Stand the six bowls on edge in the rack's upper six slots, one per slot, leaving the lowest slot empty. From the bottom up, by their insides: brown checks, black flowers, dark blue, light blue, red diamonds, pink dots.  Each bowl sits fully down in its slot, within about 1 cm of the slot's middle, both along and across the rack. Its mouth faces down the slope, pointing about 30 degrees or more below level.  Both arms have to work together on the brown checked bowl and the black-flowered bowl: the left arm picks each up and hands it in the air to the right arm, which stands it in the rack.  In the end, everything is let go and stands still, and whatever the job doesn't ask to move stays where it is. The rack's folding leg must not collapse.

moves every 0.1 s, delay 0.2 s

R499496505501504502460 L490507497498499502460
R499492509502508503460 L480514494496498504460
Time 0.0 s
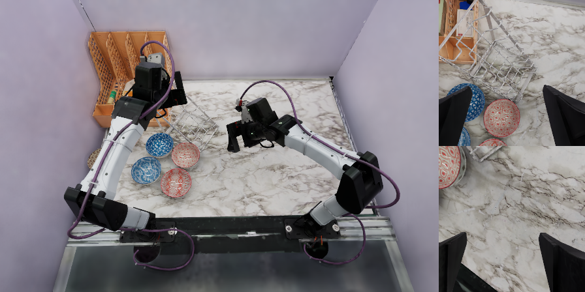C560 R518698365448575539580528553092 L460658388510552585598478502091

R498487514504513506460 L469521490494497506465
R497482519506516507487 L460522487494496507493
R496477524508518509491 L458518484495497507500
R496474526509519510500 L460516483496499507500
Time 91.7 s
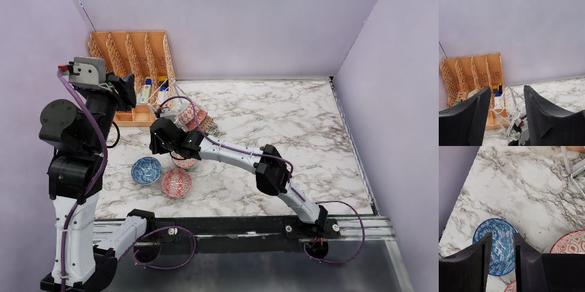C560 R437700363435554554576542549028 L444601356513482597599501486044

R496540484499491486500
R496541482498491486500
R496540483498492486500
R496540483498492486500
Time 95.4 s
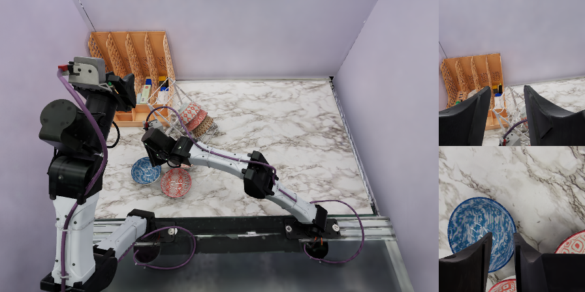C560 R435714357439565545575527561028 L444601356513482597599501486044

R497520501
R497518501
R498518501
R499518501
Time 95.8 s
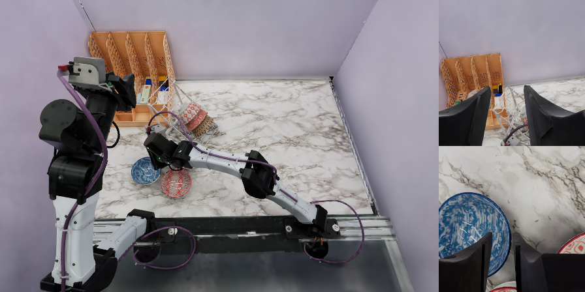C560 R435720357440566545575527561028 L444601356513482597599501486044

R499517501
R499516501
R500512500
R501509500
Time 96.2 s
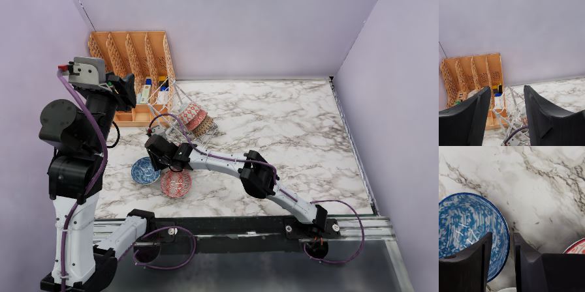C560 R435723357439565545575528561028 L444601356513482597599501486044

R501509500
R501509500
R501509500
R501509500
R501509500
R501509500
R501509500
R502509500
R501508500
R501508499
R501508499
R501508500
R502508500
R501508500
R501507499
R501507500
R501506500
R501505500
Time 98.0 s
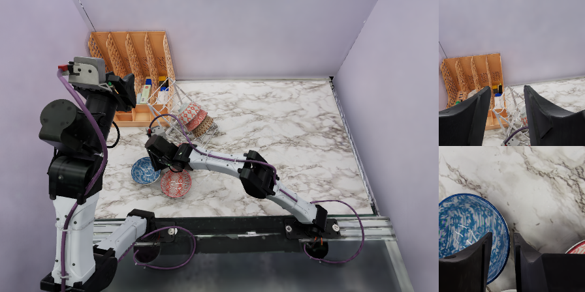C560 R435723357439565545574528561028 L444601356513482597599501486044

R501502500
hold
hold
hold
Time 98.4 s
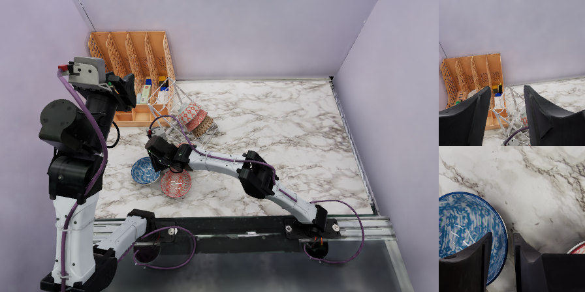C560 R435725357440566545575527561028 L444601356513482597599501486044

R500499500500500500472
R501500500500500500472
R500488500500500500480
R500476500
R501460502503497501500
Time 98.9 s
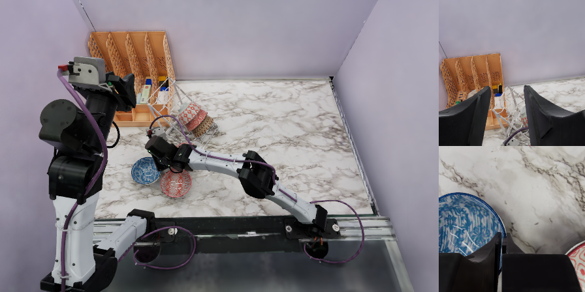C560 R435725357440566545575527560005 L444601356513482597599501486044

R501444506508494503500
R501435512514489505495
R502426515520484507495
R499426513517487510495
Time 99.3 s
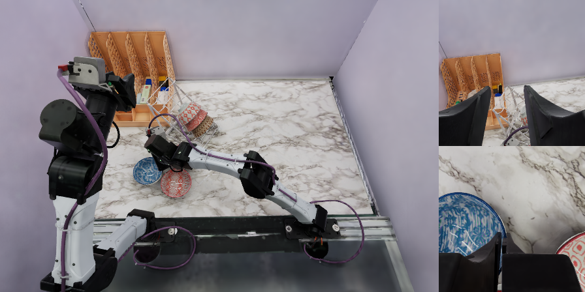C560 R437724357443569544575522563005 L444601356513482597599501486044

R496429512514490512495
R493424515516489514495
R496423515519485514495
R501420516523481513495
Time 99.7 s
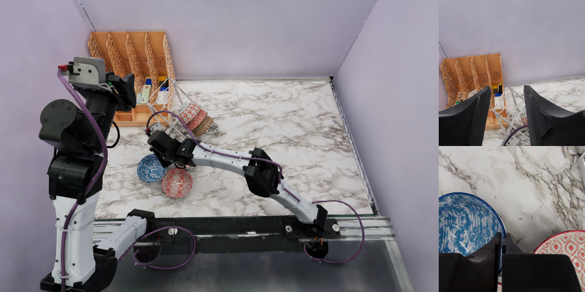C560 R440718359440567545568513572005 L444601356513482597599501486044

R498421515520485515495
R492424512516489516496
R492423512518487516495
R496424512521484515495
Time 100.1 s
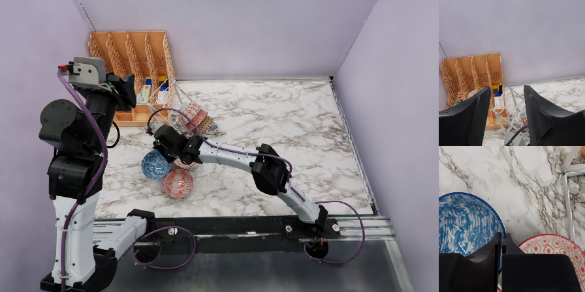C560 R444713363435562544558504581005 L444601356513482597599501486044

R503421514525481514495
R500421513521485515495
R494422512517489516495
R489429507513493516495
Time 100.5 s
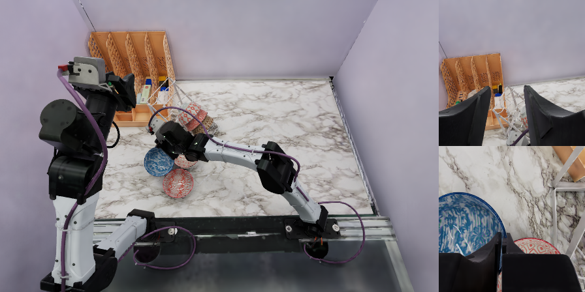C560 R445710365430558542549497587005 L444601356513482597599501486044

R493430505516489515495
R499425508521485515495
R499425507520486515495
R497426506516490516495
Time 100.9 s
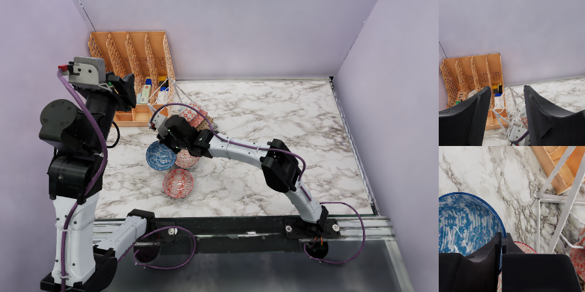C560 R447704369427553542544489589005 L444601356513482597599501486044

R498420510520489517495
R497428505517490516495
R502426506521486515495
R504420509525484515495
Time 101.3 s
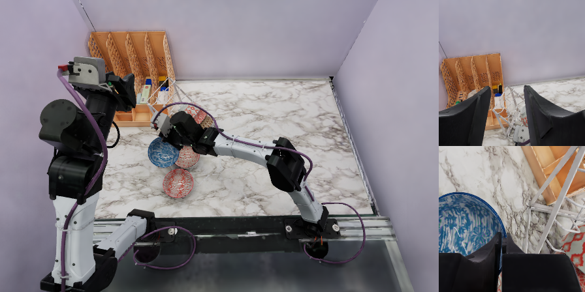C560 R449699371421547539534480592005 L444601356513482597599501486044

R502423507522487515495
R499427505518490515495
R499423504521488515495
R503422504525485515495
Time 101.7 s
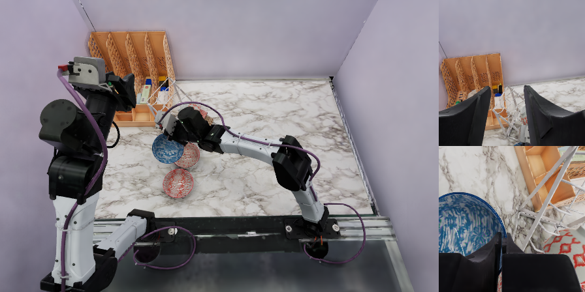C560 R451695374417543536525470592005 L444601356513482597599501486044

R503427502522486514495
R507421505526486515495
R503424504522489515495
R505422502525486515495
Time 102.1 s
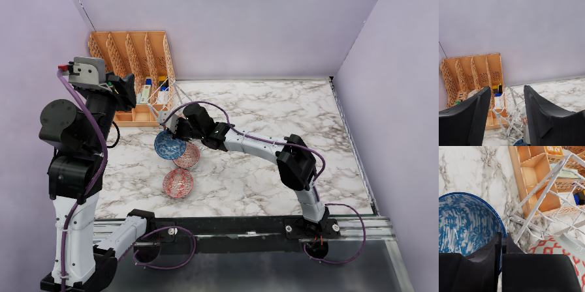C560 R453690376413538533517461590005 L444601356513482597599501486044

R502428499521489515495
R505425500525486515495
R508421502529485515495
R506424500526487514495
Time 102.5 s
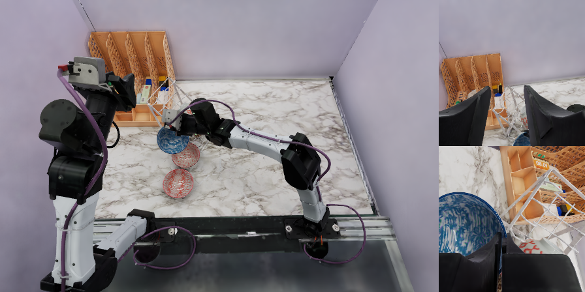C560 R455685378410533530510450586005 L444601356513482597599501486044

R504428498521490514495
R505426497524489514495
R508424497528486514495
R507427496525487514495
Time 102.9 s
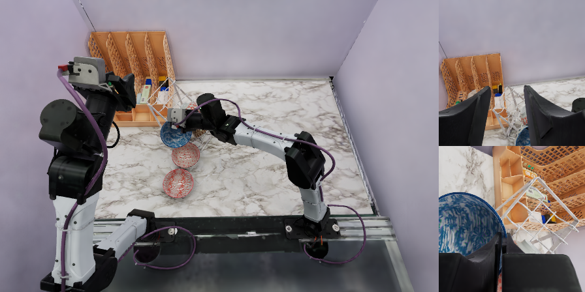C560 R457681381408528527505441580005 L444601356513482597599501486044

R511423499529487515495
R508427497524490514495
R509426495528488514495
R511424495531486514495
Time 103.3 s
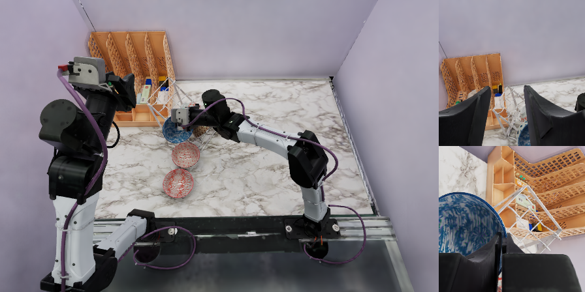C560 R458676383405523521499430572005 L444601356513482597599501486044

R509427494528488514495
R512425496531487514495
R513424495533487514495
R510429491529488514495
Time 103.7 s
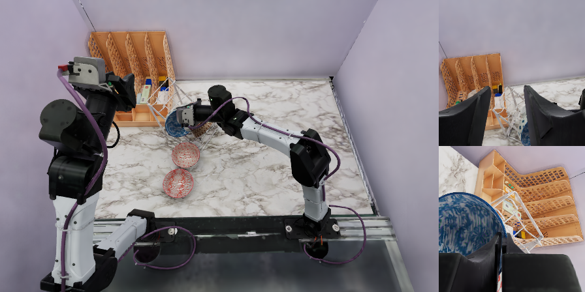C560 R460672386403518516496421561005 L444601356513482597599501486044

R512428493532487514495
R513428493534487514495
R514428494538485514495
R514430497540485515495
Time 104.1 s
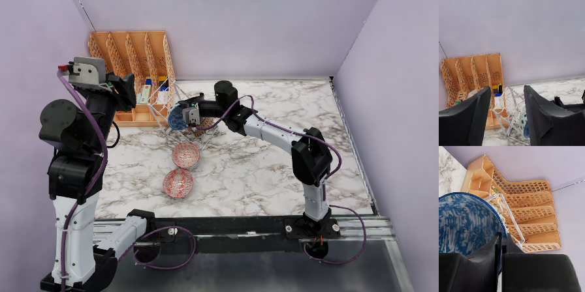C560 R462668388401513511494413549005 L444601356513482597599501486044

R513434498541485515495
R510439499542484514495
R507451502542484513495
R506464505541483512495
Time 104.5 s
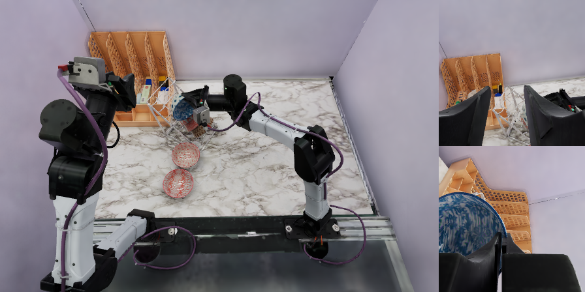C560 R466661391400506503495404528005 L444601356513482597599501486044

R506477503536485510495
R506481500530487509495
R505479495526490508495
R504472491524491508495
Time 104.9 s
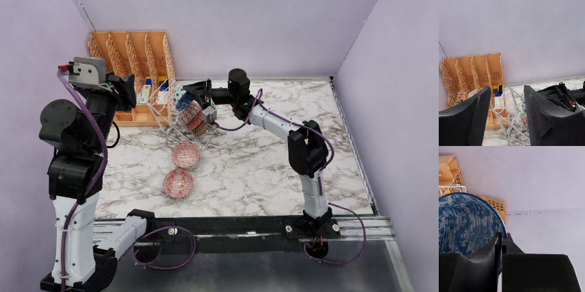C560 R468659396400501491499400500005 L444601356513482597599501486044

R503469491522492508495
R504471494520493508495
R505475497519494508495
R505479499518495507495
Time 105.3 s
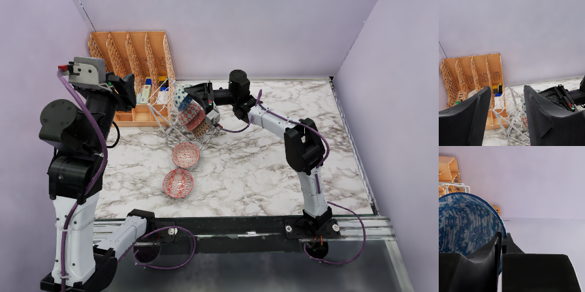C560 R468662396401501485501400491005 L444601356513482597599501486044

R505478498516496507495
R504474496515496507495
R503471495513497506495
R503471494513497506495
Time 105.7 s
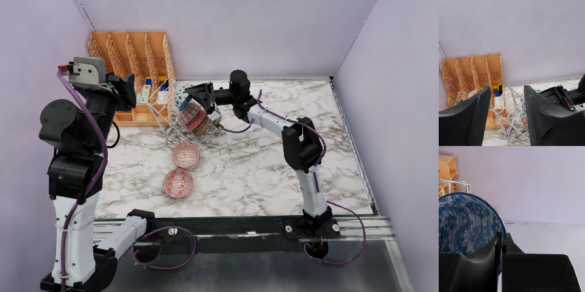C560 R468663398402500481503401485005 L444601356513482597599501486044

R503471495512498506495
R503472495511498506495
R503475496510498505495
R503480497508499504495
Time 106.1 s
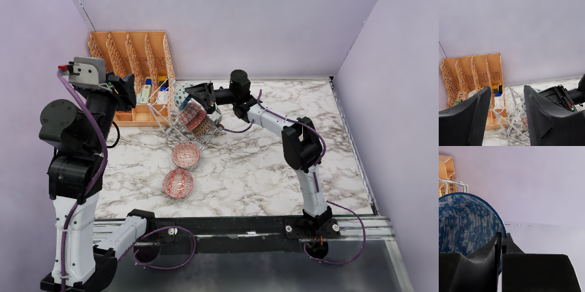C560 R468662397402499480504402481005 L444601356513482597599501486044

R502488498505499502495
R501495499
R501498499
hold
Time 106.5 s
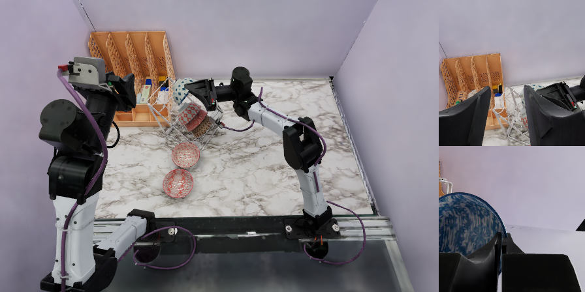C560 R469657396403497478509404474005 L444601356513482597599501486044

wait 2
R499504500499500501495
R498508501500500503495
R497515501501500505495
R496524502500500507495
R494537504498499507495
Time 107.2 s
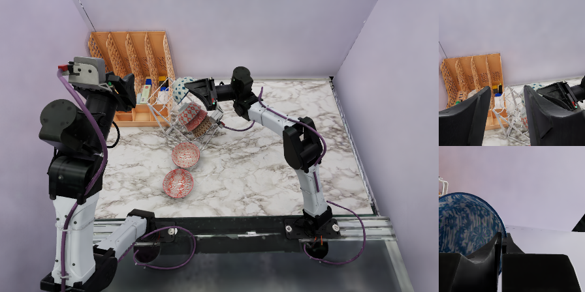C560 R469655396403495477512405470005 L444601356513482597599501486044

R492545505496499506495
R492545505496499506495
R493539503497500506495
R494535503499500507495
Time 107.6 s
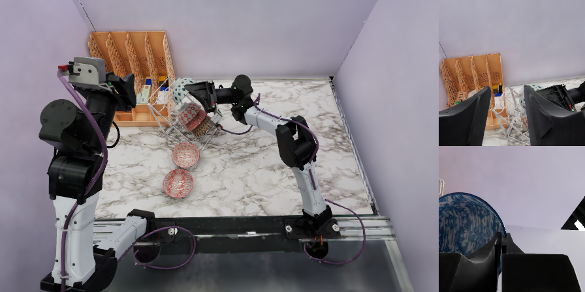C560 R469658397404489476519408467005 L444601356513482597599501486044

R493534504500501508495
R493535504499501507495
R494532503498501506495
R496526501498502504495
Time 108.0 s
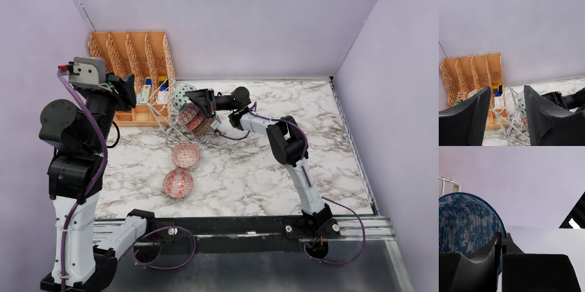C560 R468670398405484474525409466005 L444601356513482597599501486044

R498521499497502503495
R497523501495502500495
R496527502493502498495
R495529503492502498514
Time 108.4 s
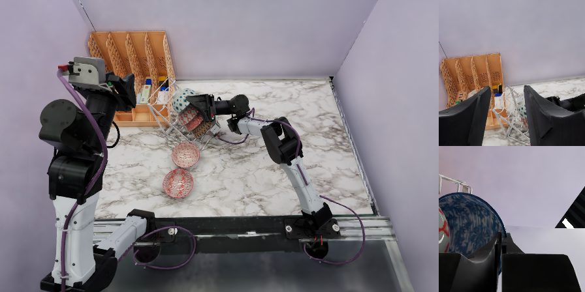C560 R468674398406481473528412462005 L444601356513482597599501486044

R495529503491502497508
R495528503492502498507
R494528504491502497500
R494528504491502497500
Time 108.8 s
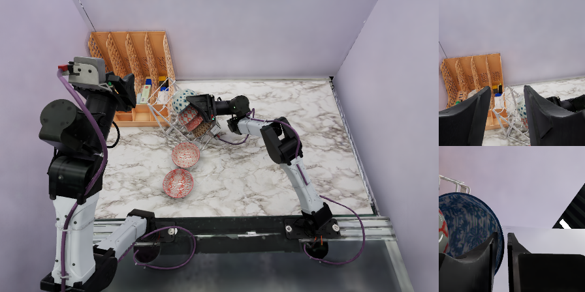C560 R468674397406481473529412461014 L444601356513482597599501486044

R494528504491502497500
R494529505487503490504
R495526504484504484500
R496515504484505480509
